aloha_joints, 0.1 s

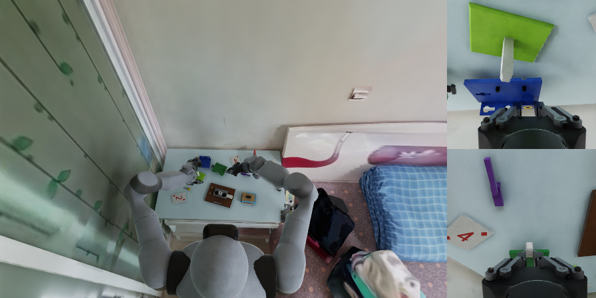R joints 23 70 -98 58 -95 6 23, 649 1 36, 26 61 -75, -92 40 1, 12. L joints -25 -62 107 -68 53 11 21, 740 203 33, 77 -5 -64, 7 100 1, 20. Camera -103 -24 1396, 56 3 -83, 3 -100 -2
[-0.439, -1.086, 1.862, -1.188, 0.922, 0.186, 0.361, 0.22, 0.409, 1.230, -1.703, 1.011, -1.661, 0.109, 0.407, 0.13]

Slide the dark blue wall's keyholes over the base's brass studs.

[-0.520, -1.109, 1.833, -1.209, 0.842, 0.056, 0.439, 0.06, 0.459, 1.156, -1.713, 1.073, -1.672, 0.105, 0.430, 0.00]
